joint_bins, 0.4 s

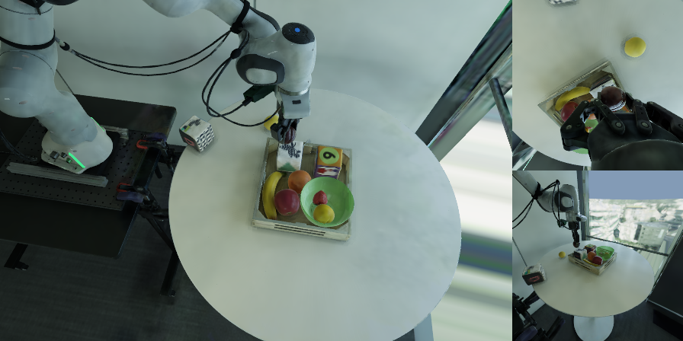R joints 20 28 -12 -107 7 136 36, 638 102 135, 2 1 -100, 51 86 1, 57. Camera 638 -479 874, -8 51 -86, 99 17 1

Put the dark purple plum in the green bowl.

112 144 127 155 130 117 107 50
